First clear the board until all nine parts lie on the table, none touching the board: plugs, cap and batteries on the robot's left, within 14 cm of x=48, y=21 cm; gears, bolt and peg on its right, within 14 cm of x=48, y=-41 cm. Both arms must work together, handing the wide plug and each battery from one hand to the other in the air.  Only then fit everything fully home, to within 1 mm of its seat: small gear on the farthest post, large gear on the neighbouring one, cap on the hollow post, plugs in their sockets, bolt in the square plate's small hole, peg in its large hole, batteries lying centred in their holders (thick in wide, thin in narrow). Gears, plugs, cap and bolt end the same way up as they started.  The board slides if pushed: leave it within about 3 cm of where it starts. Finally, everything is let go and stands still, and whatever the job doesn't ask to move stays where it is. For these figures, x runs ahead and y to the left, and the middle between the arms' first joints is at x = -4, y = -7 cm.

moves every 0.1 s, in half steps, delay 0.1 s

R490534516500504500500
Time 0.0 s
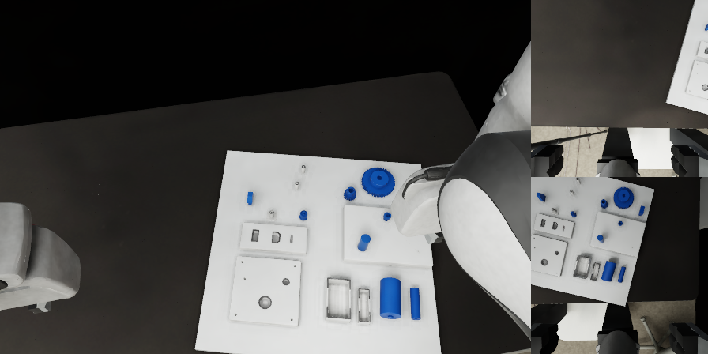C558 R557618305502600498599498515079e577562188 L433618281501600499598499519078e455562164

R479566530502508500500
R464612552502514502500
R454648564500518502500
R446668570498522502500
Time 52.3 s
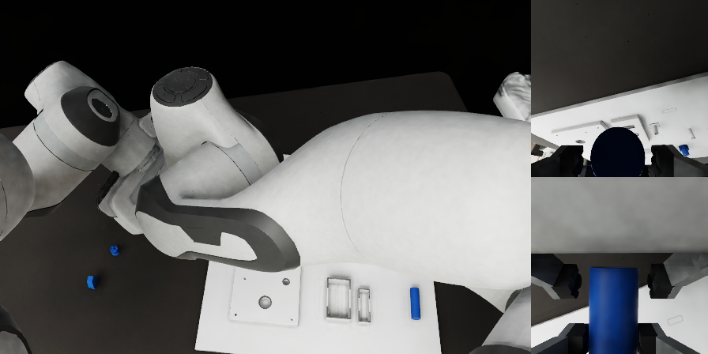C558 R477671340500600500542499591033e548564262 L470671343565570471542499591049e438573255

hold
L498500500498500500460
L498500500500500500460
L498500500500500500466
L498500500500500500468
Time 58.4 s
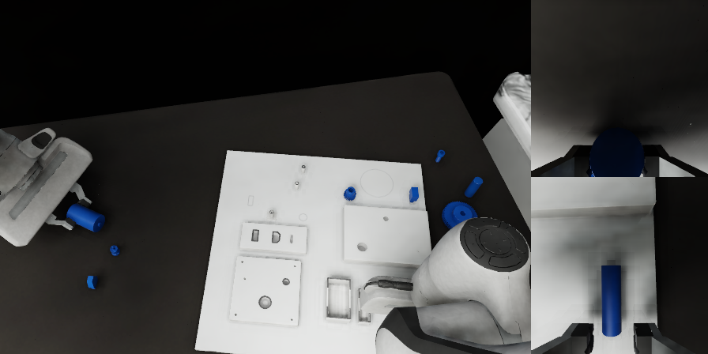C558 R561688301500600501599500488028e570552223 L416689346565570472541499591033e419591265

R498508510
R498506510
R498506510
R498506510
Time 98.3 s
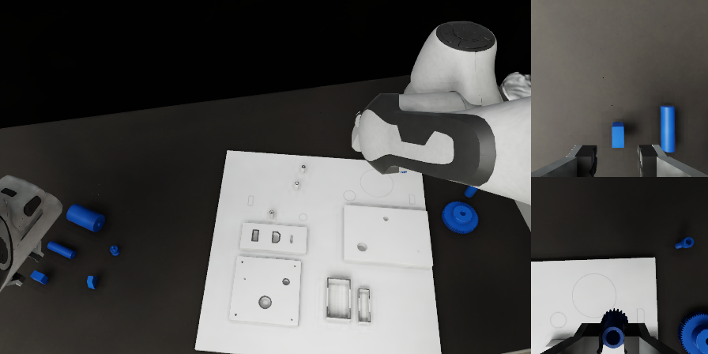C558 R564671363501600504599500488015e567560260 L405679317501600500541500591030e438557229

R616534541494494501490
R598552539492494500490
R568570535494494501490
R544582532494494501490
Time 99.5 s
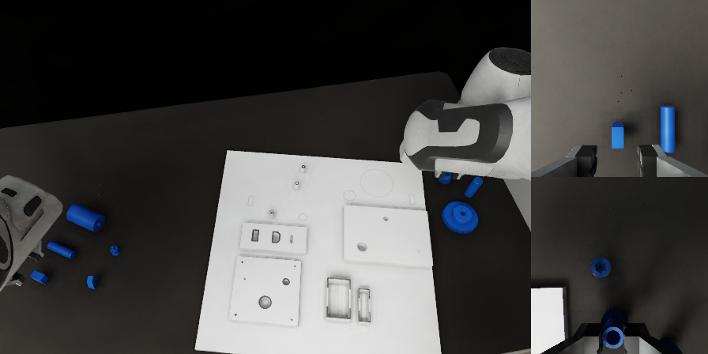C558 R586688367501600500599499488015e572568273 L405679317501600500541500591030e438557229

R506510520500494502490
R504512517500494502490
R505512515
R502510511
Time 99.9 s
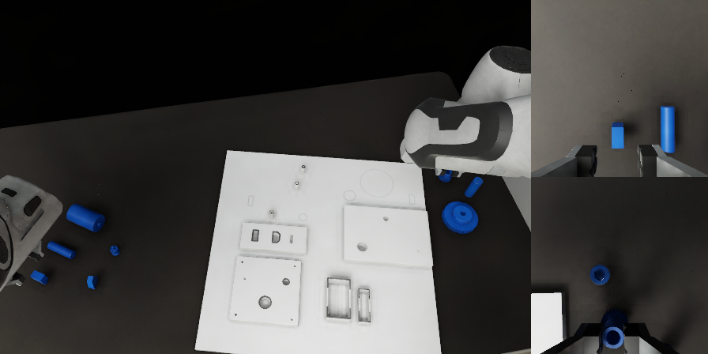C558 R587688369501600501599499490015e572568274 L405679317501600500541500591030e438557229

R501506506
hold
hold
R497502497
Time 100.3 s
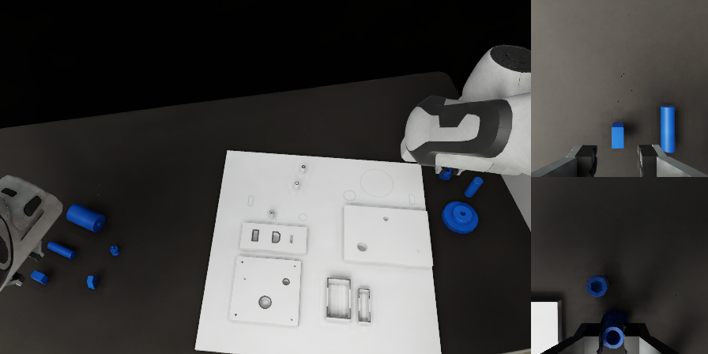C558 R587689370500600501600500491015e573569275 L405679317501600500541500591030e438557229

R497502497
R497502497
R497502497
R497502497
R497502497
R497502497
R498502498
R499502496
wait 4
R498500498500500500519 L500508500
R500498498500500500519 L500514500
R500498498500500500518 L500524500
R502494500 L502530500
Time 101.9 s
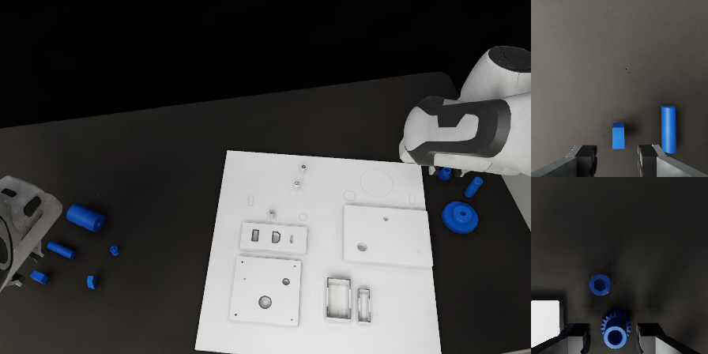C558 R586690370500600500600500491034e573569275 L405679317501600500541500591030e438558229

R506464501 L502534502
R507436504 L501534504502498500500
R510408484 L501534504
R512388462 L501530504
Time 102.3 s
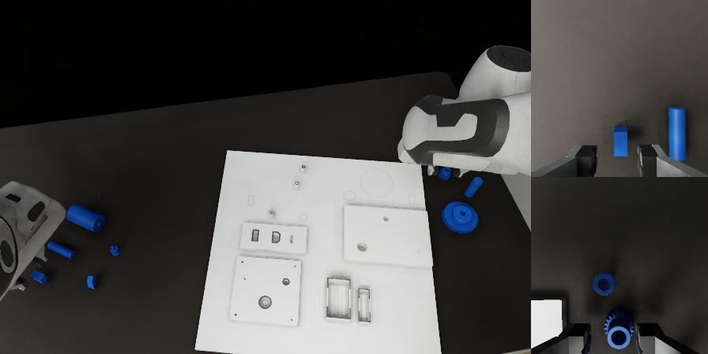C558 R586688370499600499600501491032e573569274 L405683317501600499541501591030e438558231

R517402420 L501528504
R521424382 L503526505
R522458368 L503522505
R520482367501498494500 L503520505
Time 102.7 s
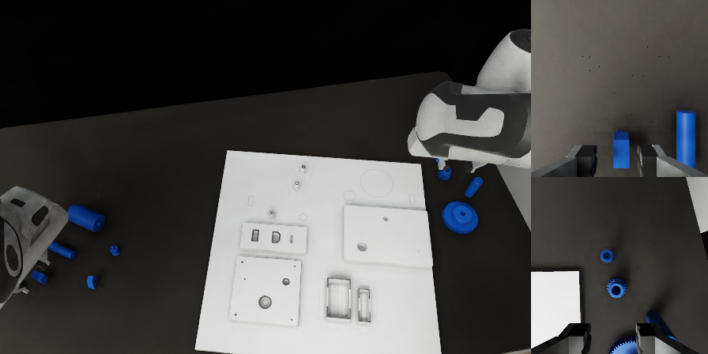C558 R587677363498600499599502490032e573563265 L405686316501600498541501591030e437560234

R518500397503498495500 L503518505
R515512428508496493500 L503516505
R513508458509496494500 L503512505
R513500476509496494500 L503510505
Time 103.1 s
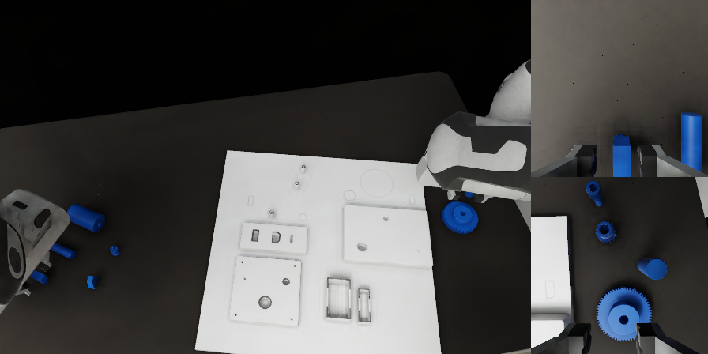C558 R588679349498600497599502490032e573559256 L404688316501600498541501591030e437560235

R513492486509498494500 L505508505
R514486493509498494500 L505506505
R514484493508498493500 L503506503
R514484493508498493500 L502504500
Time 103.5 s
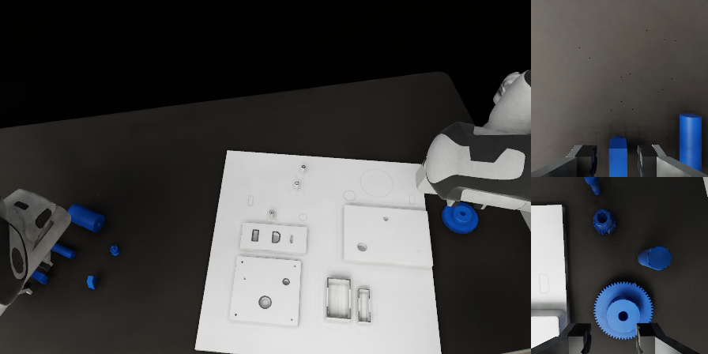C558 R588680348498600497599502490032e573558256 L405689317501600499541500591030e436560236

R510486492507498495500
R504490493
R499494496
hold
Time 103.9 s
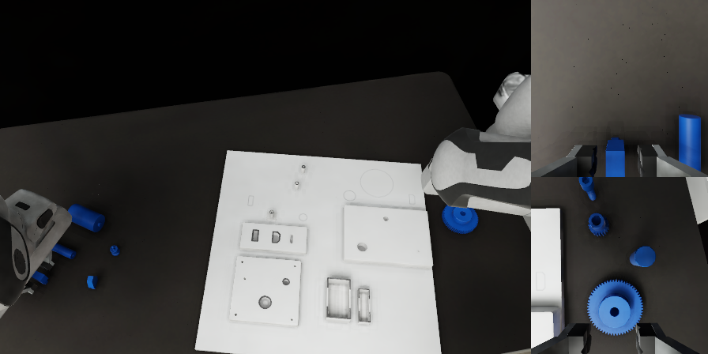C558 R589678347500600501600500491032e574557254 L405689317501600500541500591030e436561236

hold
R497504503
R499504504
R499504504
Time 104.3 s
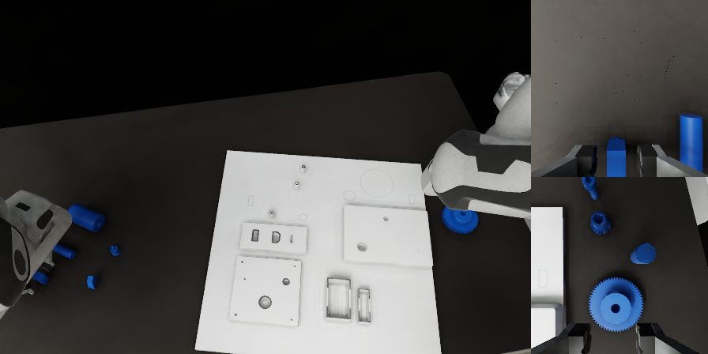C558 R589678346500600501600500492032e573557253 L405690317501600500541500591030e436561236

R501504504
R501504504
R501504504
R501504504
R499504504
R501502504
R501502504
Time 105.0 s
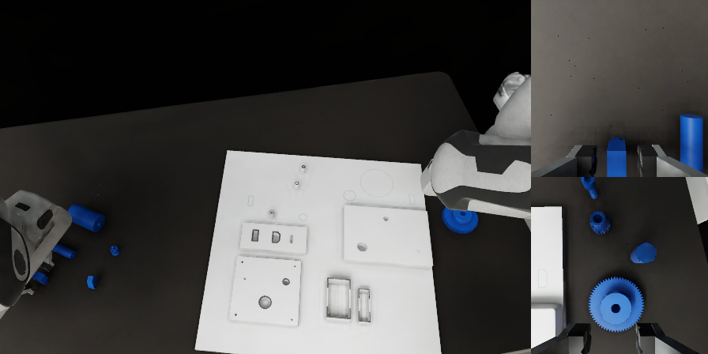C558 R589678346500600501600500491032e573557253 L405690317501600500541500591030e436561236

R501500504
R501500504
hold
hold
hold
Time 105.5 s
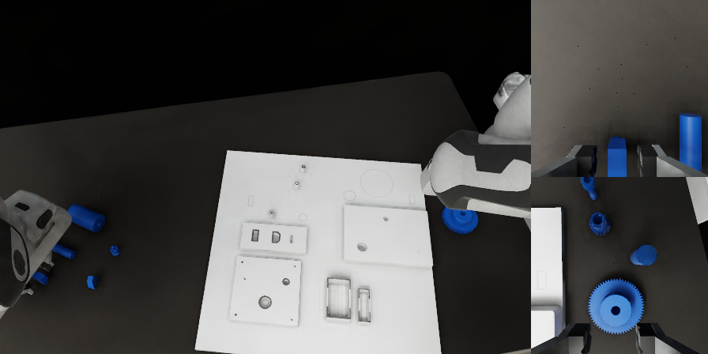C558 R589679347500600501600500491032e573557253 L405689317501600500541500591030e436561236

hold
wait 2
R500502498500500500516 L500500500500498500471
R500506498500500500516 L500500500500498500471
R500510498500500500510 L500500500500498500486
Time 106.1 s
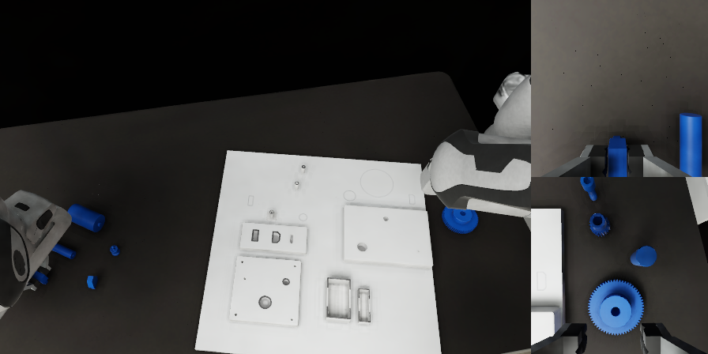C558 R589679347500600501600500491043e573557254 L405689317501600500541500591013e436560236

R500514500 L500500500500498500489
R500516500 L502478500500502500489
R500518500 L504454501500506500489
R500518500 L538432506500520500490
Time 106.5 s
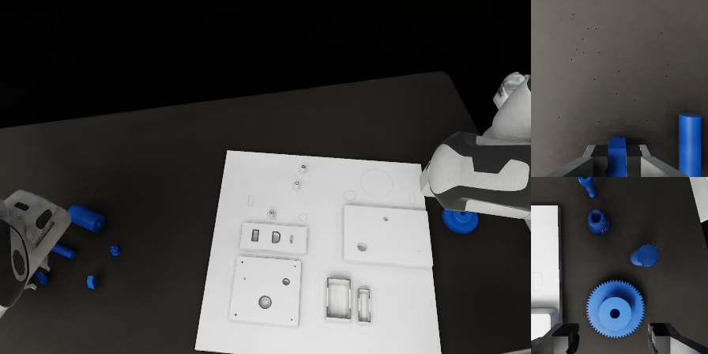C558 R589680347501600500600499491049e573558255 L405688317501600501541499591011e437560235

R500518500 L572416509498534500490
R498516500 L619430515498548502490
R498516500 L653452520497558503490
R498514500 L674476521495562503490
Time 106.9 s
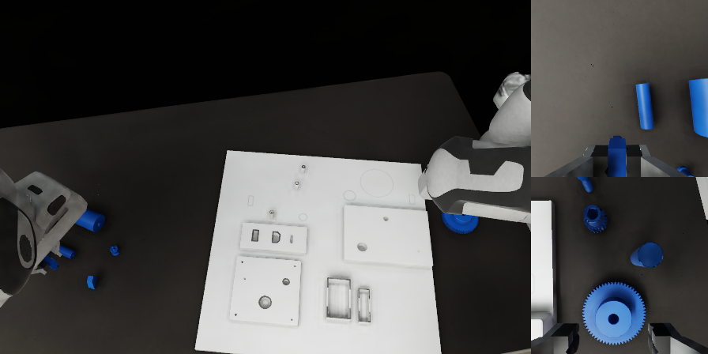C558 R589683347501600500600499491049e573559256 L416678321502600503554497584011e440557229

R498514500 L677494521495564505490
R498514500 L671502522495566505490
R498514500 L666502525495566505490
R496514499 L663502531495566505490
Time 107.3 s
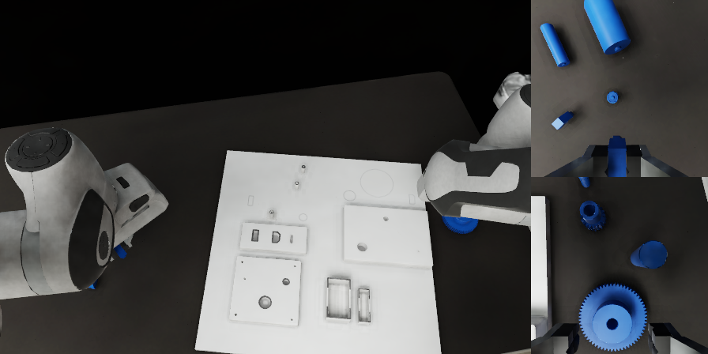C558 R590685347501600500600499491049e573559258 L444676324503600503578496563011e446556227

R496512499 L662504539494566507490
R496512499 L662506545496564507490
R496510499 L665510550494564507490
R496510499 L657512550494562507490
